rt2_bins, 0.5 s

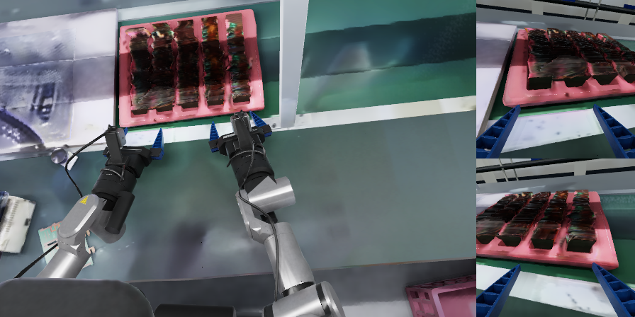R 556 -89 49, 86 33 -40, 32 -94 -9, 101. L 526 160 45, 92 -13 -36, -9 -99 15, 101. Camera 155 -200 987, 30 10 -95, 2 -100 -9

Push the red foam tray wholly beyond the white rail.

0 97 125 154 129 127 130 0 97 124 154 128 128 129 0
